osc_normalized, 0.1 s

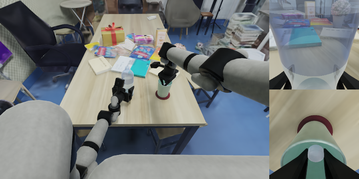R 620 -109 86, 3 2 -100, 73 -69 1, 25. L 622 103 68, 89 -45 -8, -45 -89 0, 60. Base. Camera 63 60 608, 70 1 -71, 1 -100 0

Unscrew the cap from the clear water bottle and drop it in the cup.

[0.013, -0.002, 0.009, -0.005, -0.010, 0.000, 0.11, -0.004, 0.001, -0.012, 0.002, 0.004, 0.001, -1.00, 0.000, 0.000, 0.000]
